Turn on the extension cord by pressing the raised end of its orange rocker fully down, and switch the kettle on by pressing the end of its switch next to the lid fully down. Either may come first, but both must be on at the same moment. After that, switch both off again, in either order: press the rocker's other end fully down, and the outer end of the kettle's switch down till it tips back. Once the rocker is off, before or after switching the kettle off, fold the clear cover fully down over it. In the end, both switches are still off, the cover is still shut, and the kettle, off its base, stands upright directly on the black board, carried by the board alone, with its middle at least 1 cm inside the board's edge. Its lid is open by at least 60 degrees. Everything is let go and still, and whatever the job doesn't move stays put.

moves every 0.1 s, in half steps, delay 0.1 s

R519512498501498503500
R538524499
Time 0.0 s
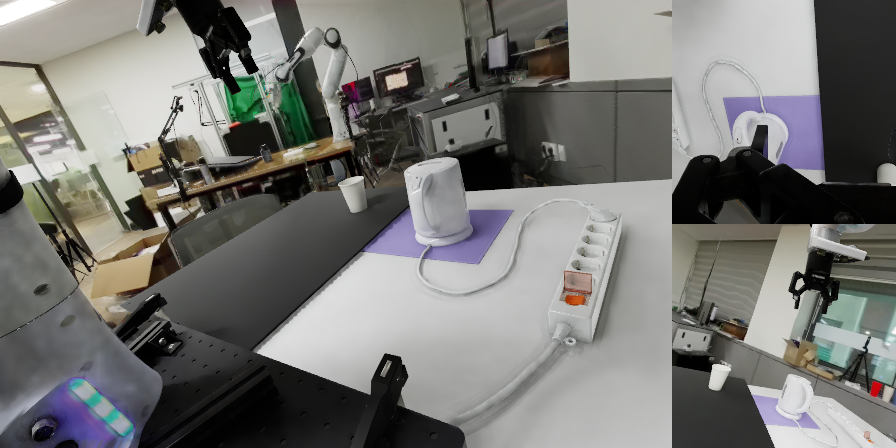C520 R461482422521597493433520572087e409391315

R574546500501494507500
R603564501503492508500
R625578501502490510500
R632584500503488511500
R634586501503488511500
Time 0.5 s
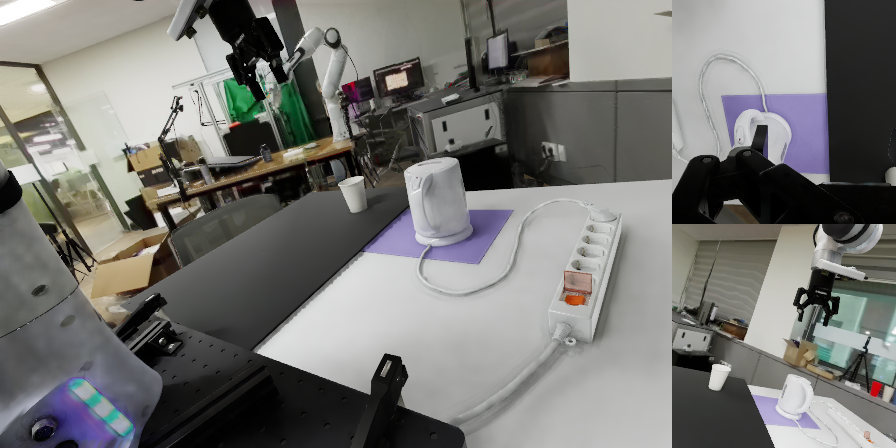C520 R474491421517598494430516570087e415391320

R632584505503488511500
R631580508503488511500
R632576514503488511500
R632576518504488513500
R634578519504488513500
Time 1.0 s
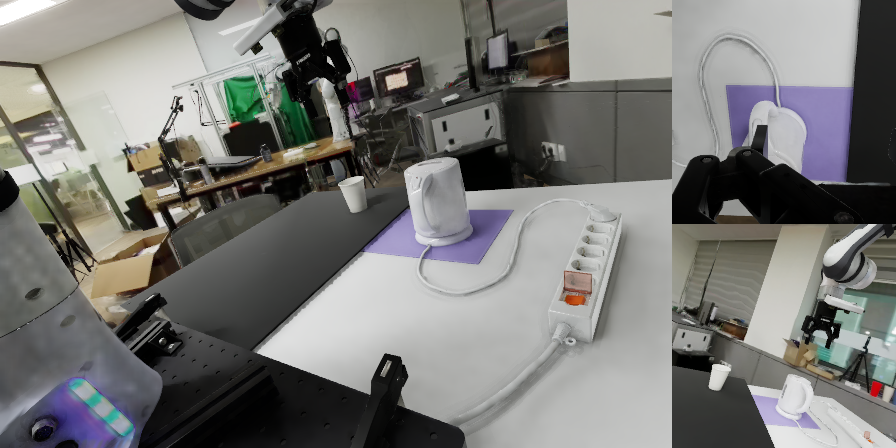C520 R498507418511599496425511566087e429394331

R636580520504488513500
R636582520504488513500
R631578520505488512500
R627574520505490512500
R605558522506492510500
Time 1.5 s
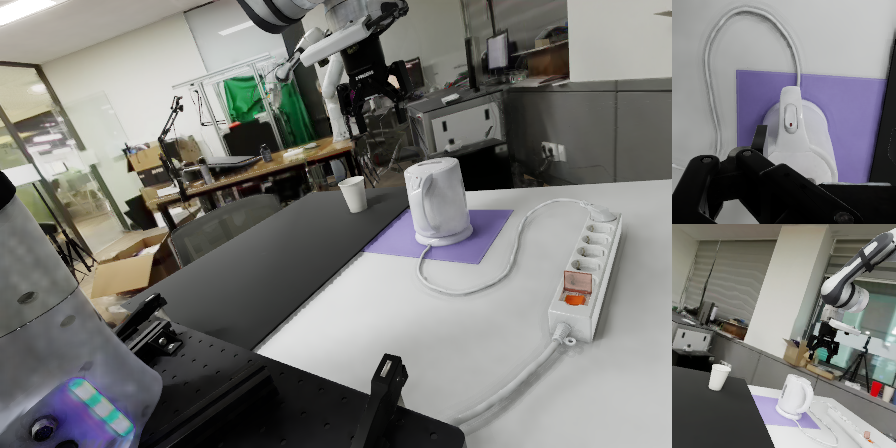C520 R520522418503600497421505561087e445401341

R586544521505492507500
R554524521504494505500
R531508518503496504500
R515498514
R508494511
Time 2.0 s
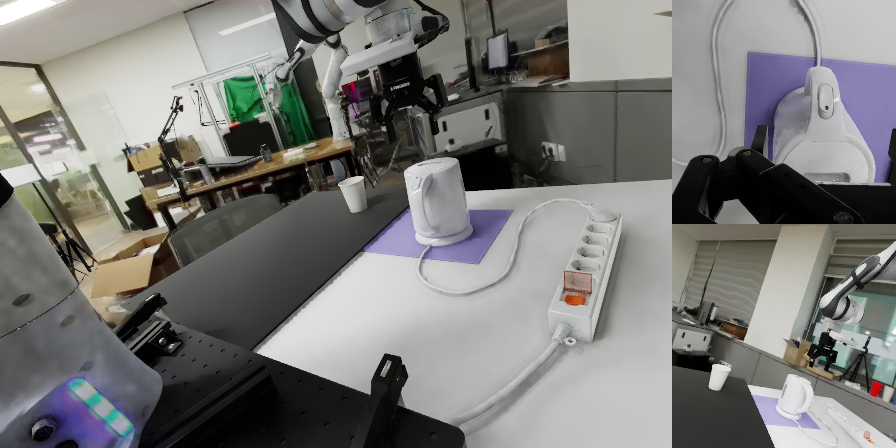C520 R532529419501600498419502558087e456409346

R505494507
R504494506
R503496504
hold
hold
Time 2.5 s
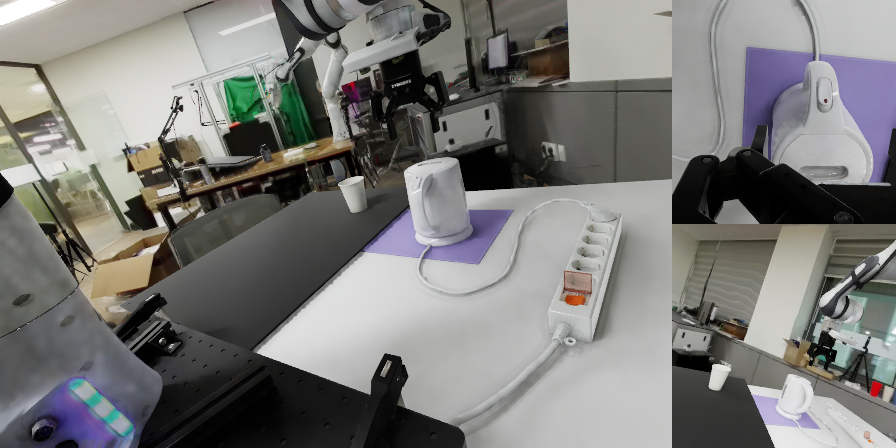C520 R533528420500600499418501558087e456409346

hold
hold
hold
hold
hold
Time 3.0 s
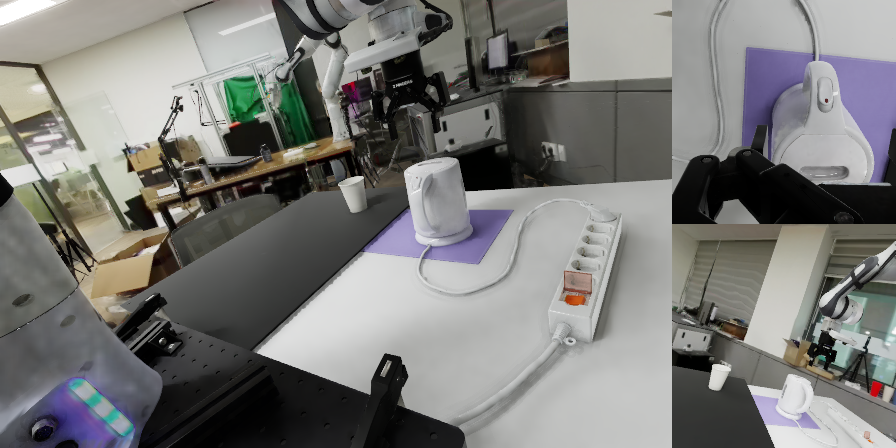C520 R533529420499600499418500558087e457410347

hold
hold
R488516496502498501460
R479534489502498501460
R467558481501496498460
R458574476501494498460
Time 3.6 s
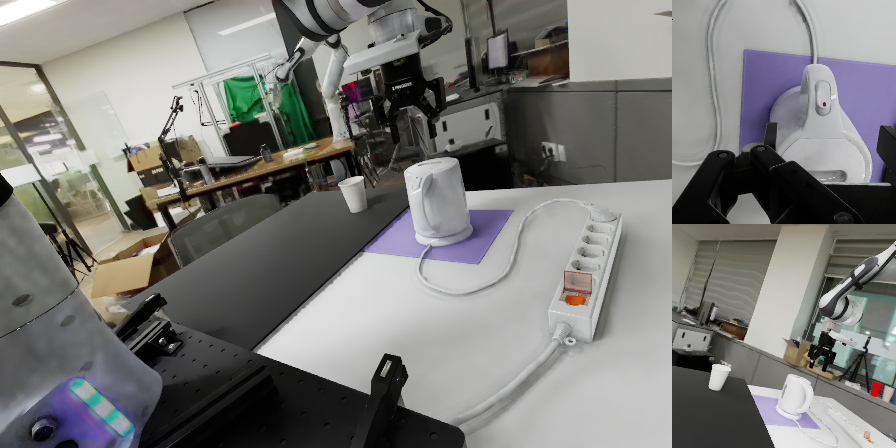C520 R532531420498600499418499557069e457410347

R465578480502494496460
R474572485503496495460
R488560492503496495460
R497552496503498495462
R506538505503498495472
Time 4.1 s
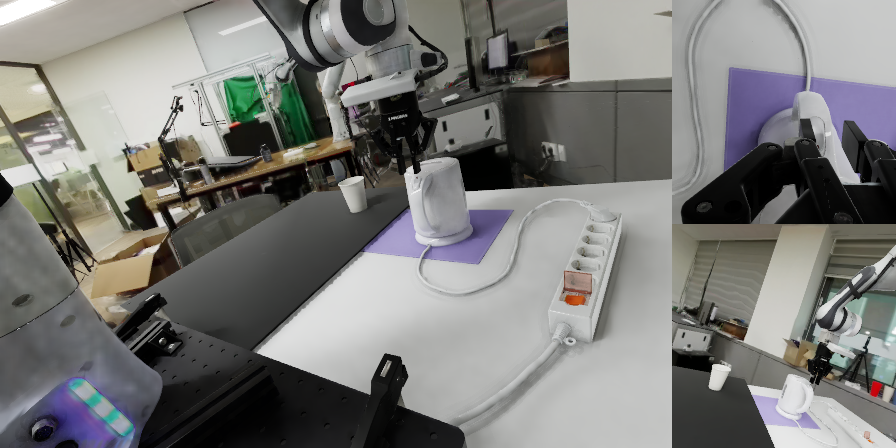C520 R526543417497600498417498555023e458412348

R511528510504498493481
R514520516502498492491
R517516520502498492500
R519514523501498494500
R521514524501498494500
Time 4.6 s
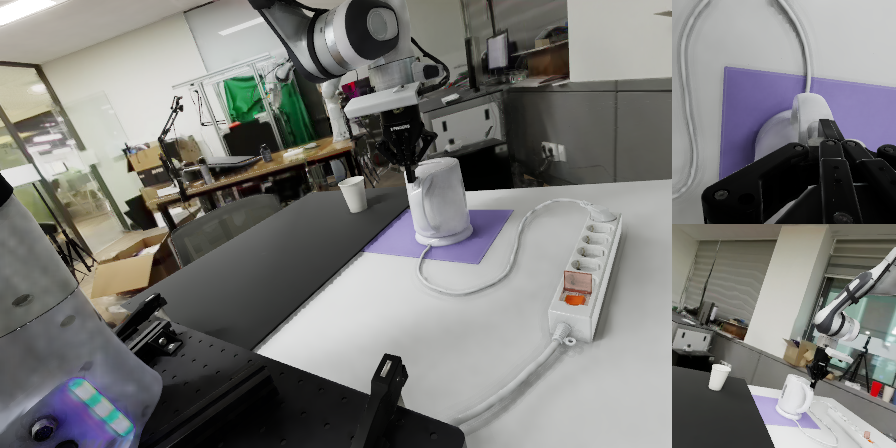C520 R527548418497600499417498555000e460414350

R518512518501498494500
R514510512499498493500
R510510507498498495500
R509508505498498495500
R507508504498498495500
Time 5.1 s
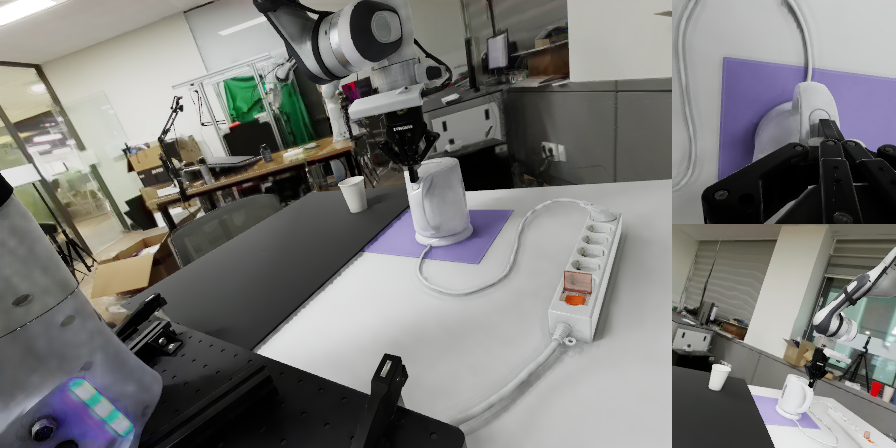C520 R528548420497600500417497555000e462416351

R507508504498498495500
R504494505
R503480504
R499456502
R495432497
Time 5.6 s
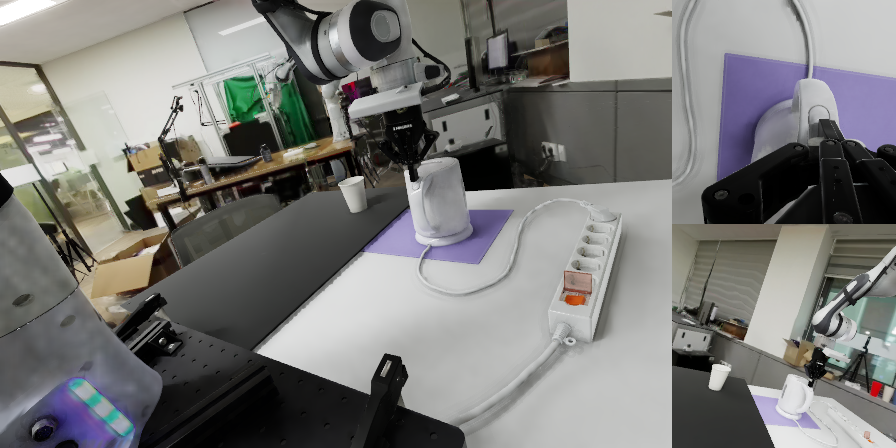C520 R529548421498600500416499554000e461415351

R488422492
R482420486
R480438486
R481460484
R480478483
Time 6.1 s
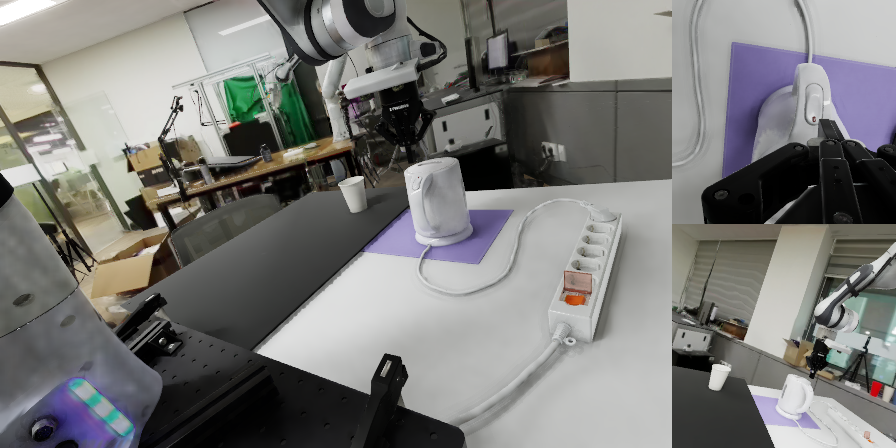C520 R530538423500600501415500553000e458412349

R480488483
R480488483
R480488483
R483488485
R486488488
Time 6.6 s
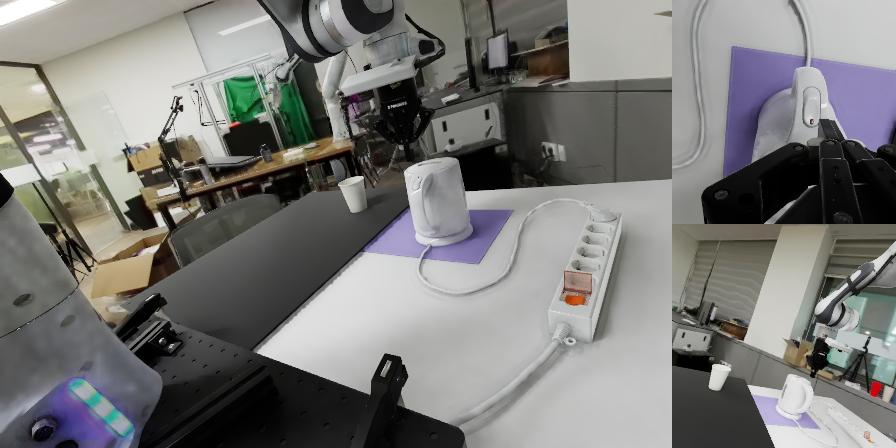C520 R529537422500600500416500554000e457411348

R490490493
R496494495
hold
hold
R504504502
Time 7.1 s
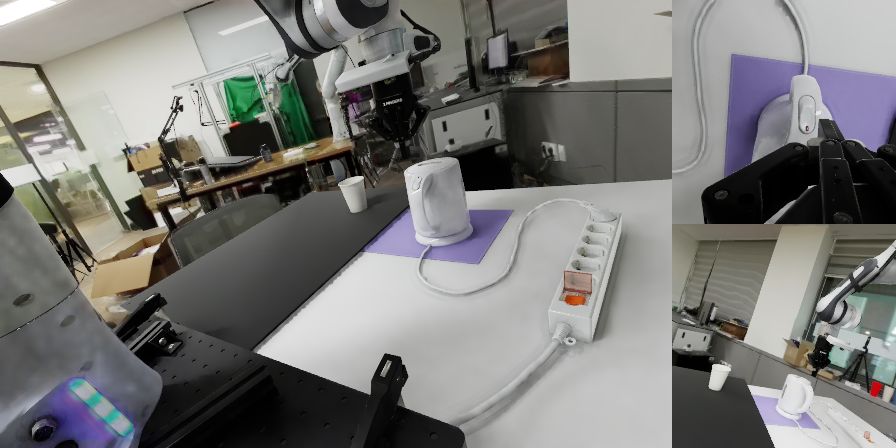C520 R527535420499600499416500554000e456409347

R504504502
R505504503
R504504505
R504504505
R504504505
R504504505
R511494483500504500500
R516484463502508501500
R527484433501528503500
R534486412501548507500
R534490398500562509500
R530496397499568511500
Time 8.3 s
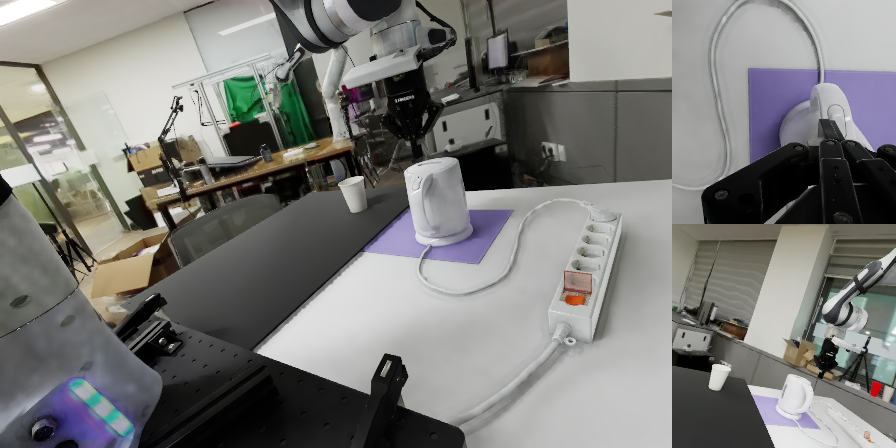C520 R532535412498600499425499567000e457409345

R529500400499572511500
R526502405499574511500
R527508408499574511500
R527512408501574512500
R530520405501574512500
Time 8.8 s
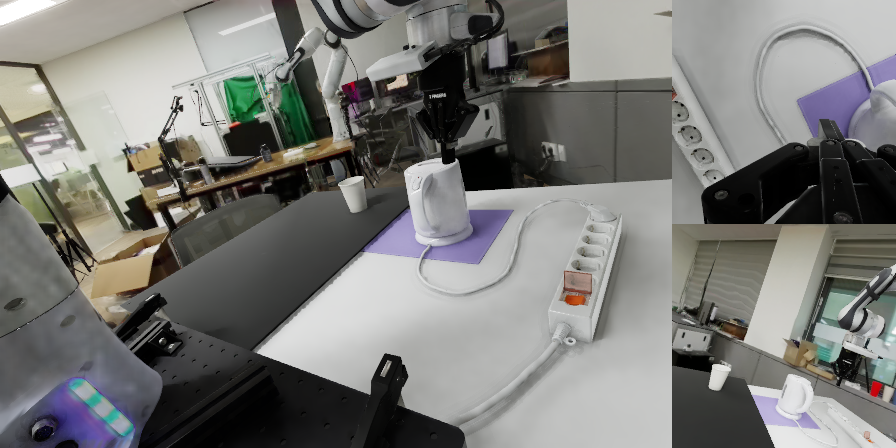C520 R541537393492600501463496593000e460409340

R533530405501574512500
R536544404499574511500
R539556406499576511500
R542574405499574511500
R548586406500572509500
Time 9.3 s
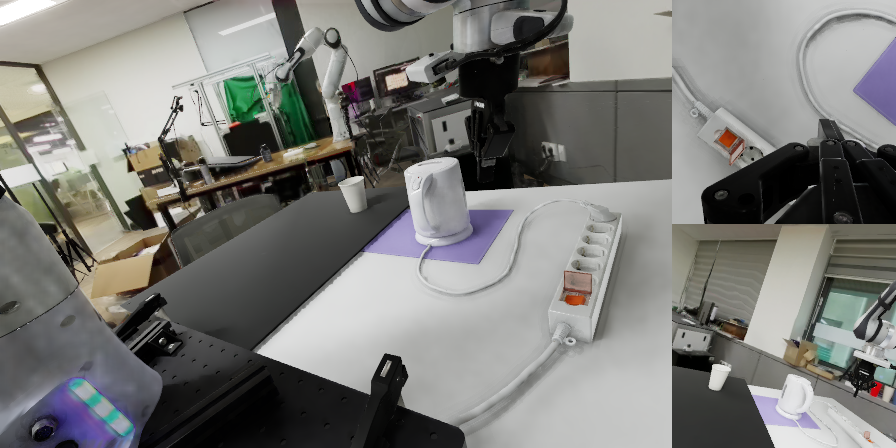C520 R547543374486599505511496599000e465411336

R557596410501570507500
R563604411499568506500
R564604418500564504500
R564600423498562504500
R557582441499548502500
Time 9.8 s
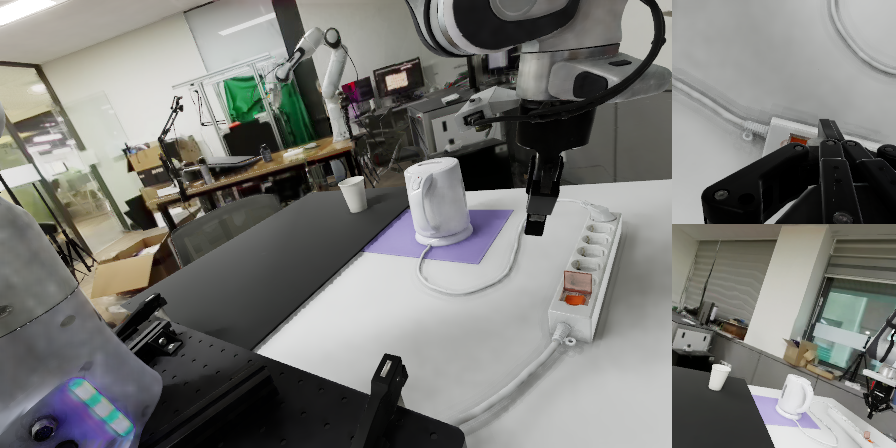C520 R554560355482598511552500585000e475419334

R549562458500538500500
R539536482501524498500
R530518495499514497500
R525506504500508496500
R520502506
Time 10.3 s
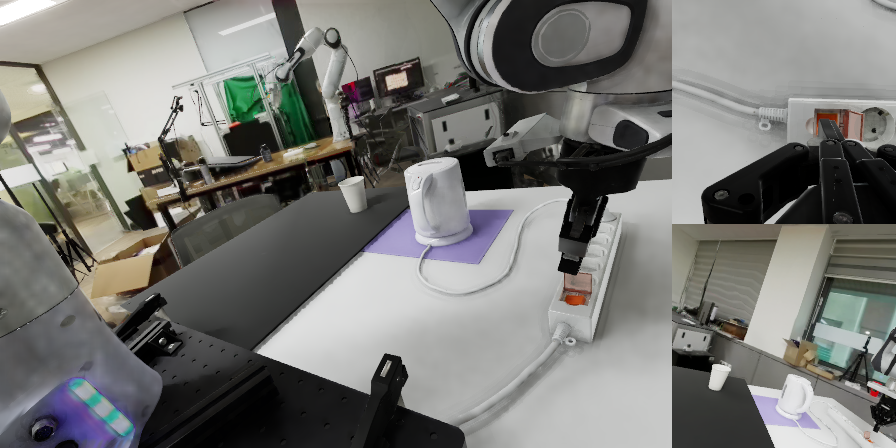C520 R559570347482597514567502574000e482427332

R516500504
R513502505
R513504502
R508504502
R504504500
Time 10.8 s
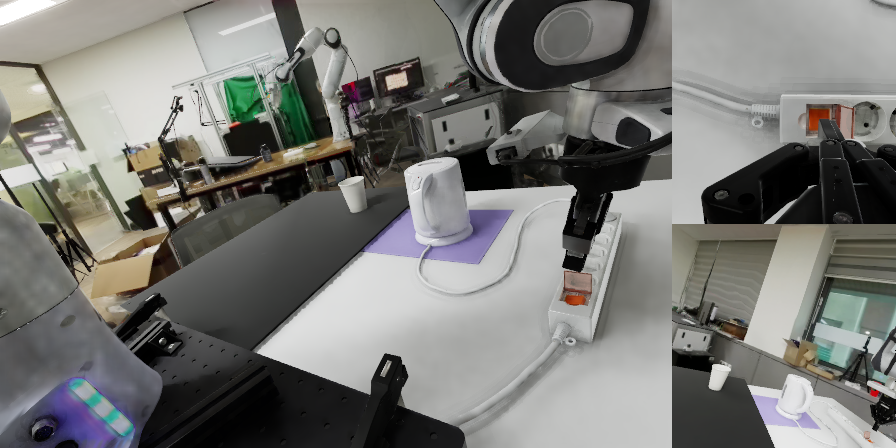C520 R560570348484598515568500573000e482427332

hold
hold
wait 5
R499512502
R499524502
R499538502
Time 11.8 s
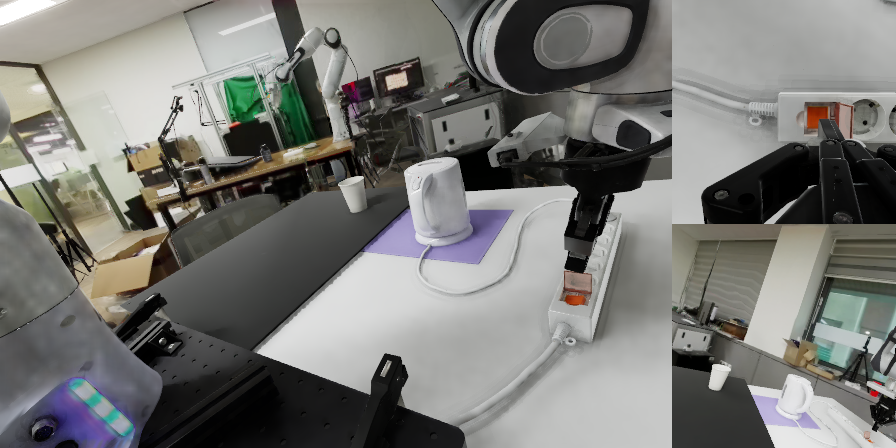C520 R561570348484598514569500573000e482428333

R501548503
R500538504
R502534505
R504528506
R505520507
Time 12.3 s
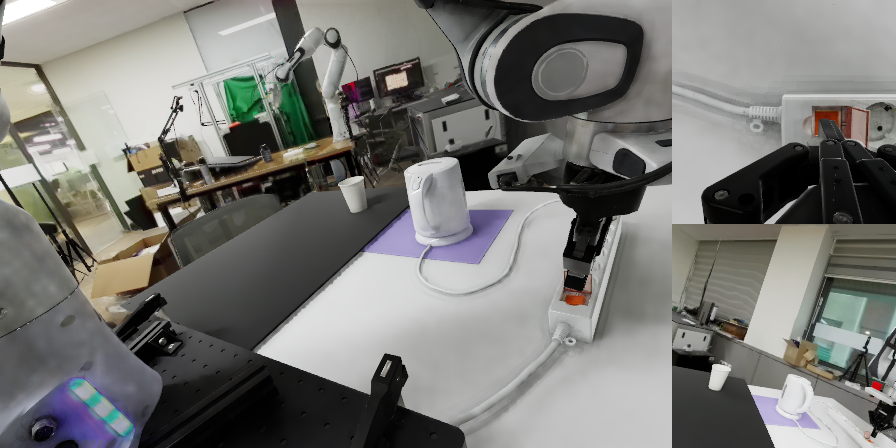C520 R560577347484598513569501572000e484432333

R505512507
R504506506
R504502506
R502502505
R500508504
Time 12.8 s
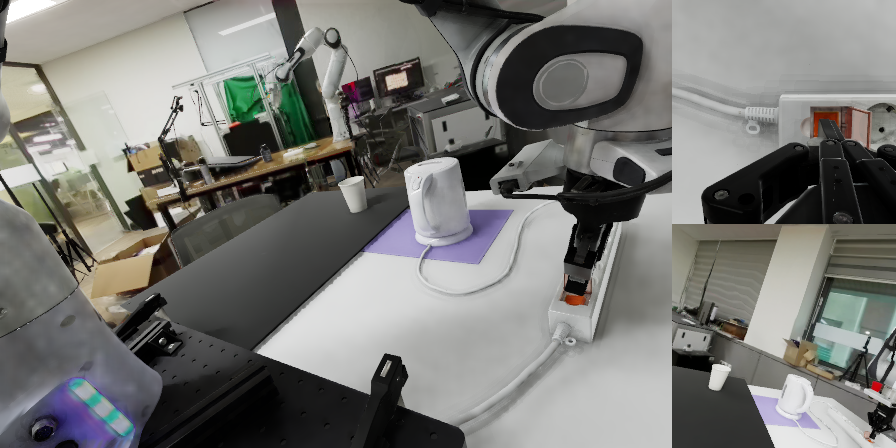C520 R561579348484598513569501572000e485433334

R499514502
R500518500
R500520500
R500520500
R500520500
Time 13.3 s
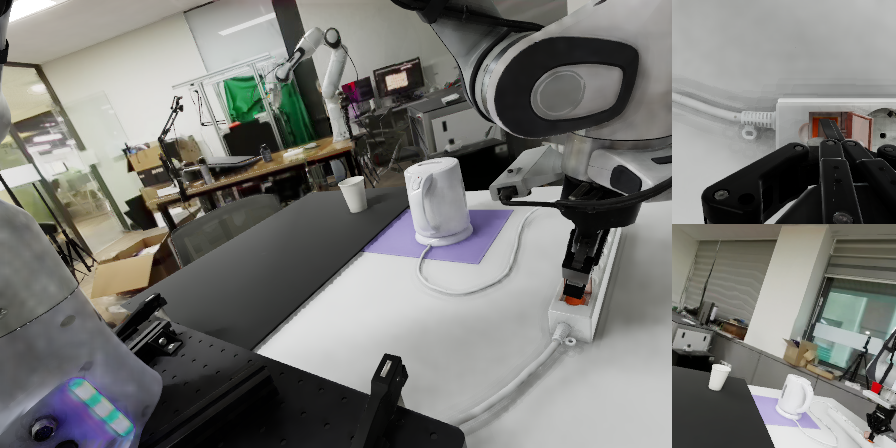C520 R560581348484598514569501572000e486435334

R500514500
R501510498
R500510500
R500510500
R498508499
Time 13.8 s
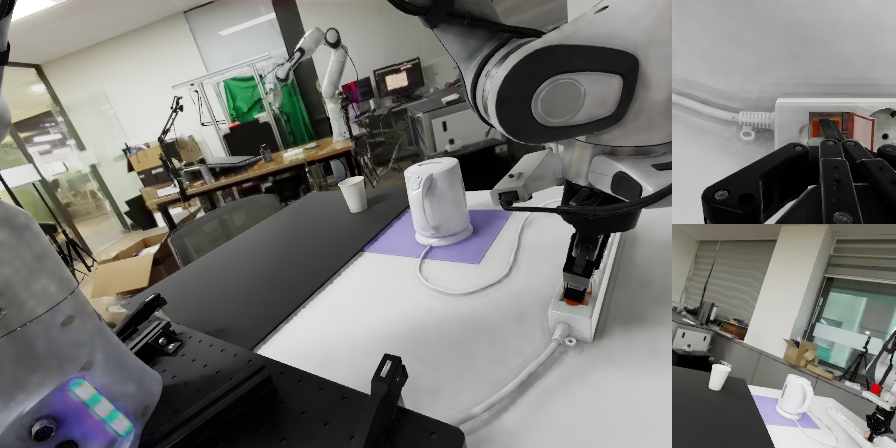C520 R561582348485598514569501572000e486436334

R497508501
R497508501
R497508501
R497506501
R497506501
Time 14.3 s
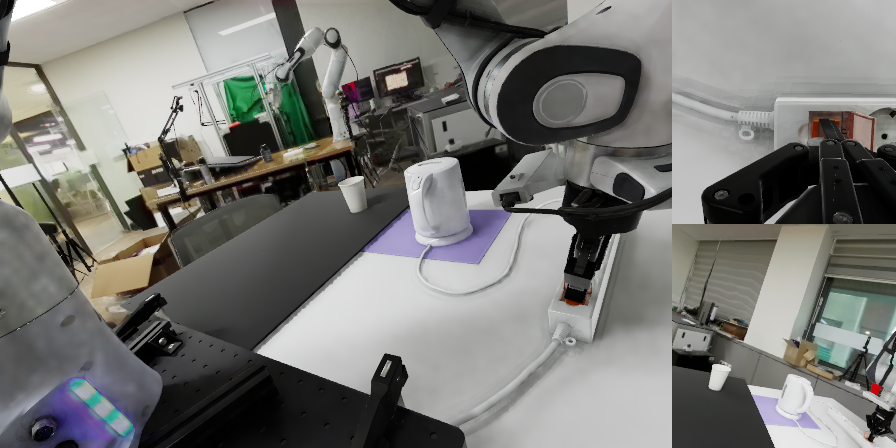C520 R561583348485598515569500573000e486436333

R497506501
R497506501
R497506501
R497490501496498498500
R497472501496498495500
R497470496485498486500
R496466494476498477500
R489464490467500472500
R484462487465502468500
